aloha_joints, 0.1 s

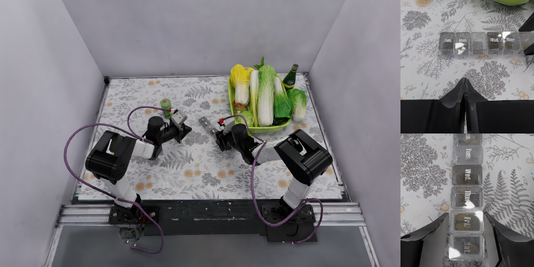R joints 37 99 34 37 -1 1, 334 -56 33, 70 53 -48, 60 -80 -1, 40. L joints -20 99 32 49 32 9, 362 86 76, 59 -77 -25, -80 -61 0, 0. Camera -197 11 943, 52 3 -85, 0 -100 -3
[-0.347, 1.729, 0.566, 0.856, 0.563, 0.161, 0.00, 0.638, 1.728, 0.589, 0.644, -0.011, 0.014, 0.43]

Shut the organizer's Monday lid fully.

[-0.347, 1.729, 0.566, 0.856, 0.563, 0.161, 0.00, 0.635, 1.732, 0.585, 0.615, -0.012, 0.008, 0.21]
